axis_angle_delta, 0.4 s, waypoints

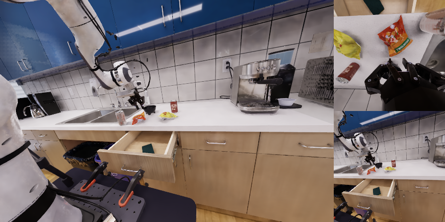R 638 120 278, 25 -5 -97, -3 100 -6, 45. Camera -11 -343 464, 89 33 -30, 30 -94 -14

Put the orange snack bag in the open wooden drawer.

position: 0.3 1.8 -0.4; rotation: -0.02 0.39 0.92 22.6; gripper: 4.5
